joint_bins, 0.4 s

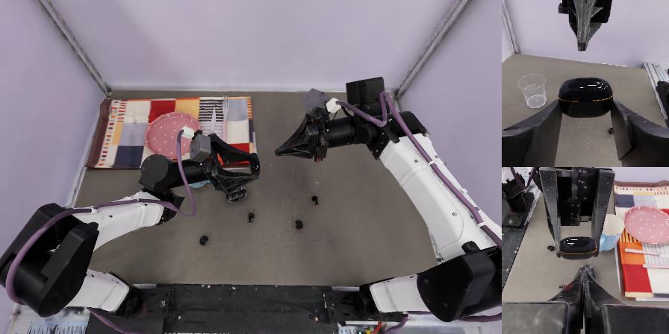R joints 14 90 84 -44 -76 -51, 303 -70 304, -9 98 -17, 100 9 1, 0. L joints -28 93 39 74 52 -20, 288 -5 257, 15 -97 20, -99 -14 8, 54. Camera 12 -10 801, 45 1 -89, 1 -100 0

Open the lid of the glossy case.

134 125 120 153 132 147 0 128 129 128 129 127 128 100
